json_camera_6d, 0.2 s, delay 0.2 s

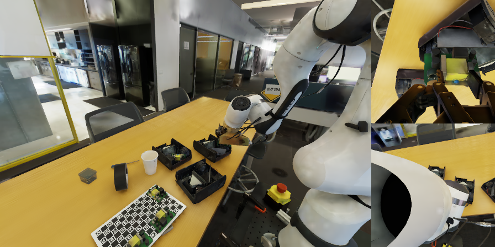R 234 93 881, 5 51 86, -99 -9 11, 35. Camera 603, 4 -91 -42
{"arm": {"position": [0.234, 0.093, 0.881], "rotation": [-0.129, 0.856, -0.501, -0.990, -0.087, 0.107], "gripper": 0.035}}

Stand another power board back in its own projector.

{"arm": {"position": [0.237, 0.097, 0.900], "rotation": [-0.113, 0.860, -0.497, -0.993, -0.081, 0.086], "gripper": 0.000}}
